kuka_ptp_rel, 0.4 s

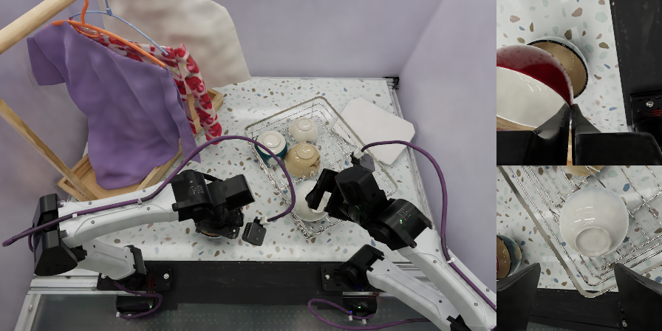R joints 39 37 45 -55 16 49, 162 -197 182, 67 20 -72, -13 -92 -37, 84. L joints -70 79 69 -67 -1 37, 107 80 160, 8 -21 -98, -95 28 -14, 4. Camera -164 0 952, 48 0 -87, 0 -100 0

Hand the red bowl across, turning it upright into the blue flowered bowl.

R: PTP_REL {A1 0.13, A2 0.20, A3 -0.42, A4 0.53, A5 0.26, A6 -0.06}
R: GRIP(84.9)
L: PTP_REL {A1 -0.97, A2 0.94, A3 -1.34, A4 0.29, A5 -1.09, A6 -0.27}
L: GRIP(0.0)
